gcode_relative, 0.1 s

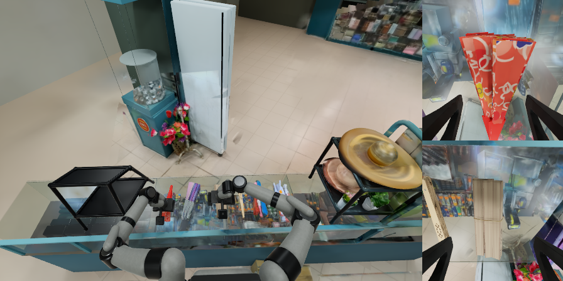R 405 -26 156, 9 0 -100, 0 100 0, 88. L 441 290 35, 14 -1 -99, 7 100 0, 69. Camera -74 32 1166, 68 -2 -73, -4 -100 -1

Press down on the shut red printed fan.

T1 G91 G1 X0.0 Y0.0 Z0.0 A0.0 B0.0 C0.0 S88.8
T2 G91 G1 X0.2 Y0.3 Z-1.8 A0.0 B0.0 C0.0 S70.0
